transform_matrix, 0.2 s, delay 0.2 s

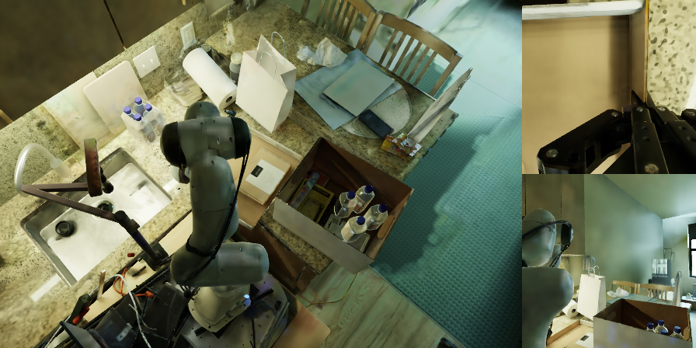R 268 425 163, 0 -2 -100, -8 100 -2, 3. Camera -88 -205 1489, 35 30 -89, 66 -75 1
matrix: -0.997 -0.083 -0.002 0.268 -0.083 0.996 -0.021 0.425 0.004 -0.021 -1.000 0.163; gripper: 0.003

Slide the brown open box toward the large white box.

matrix: -0.998 -0.058 0.002 0.273 -0.058 0.998 0.000 0.403 -0.002 0.000 -1.000 0.167; gripper: 0.000
